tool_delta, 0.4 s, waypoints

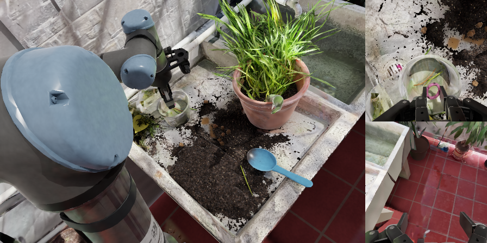R 459 340 94, 23 88 41, 89 -2 -45, 88. L -192 664 581, 0 100 0, 31 0 -95, 25. Camera 753, -18 79 59, 98 22 0

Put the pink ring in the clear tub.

L507500531499500499475
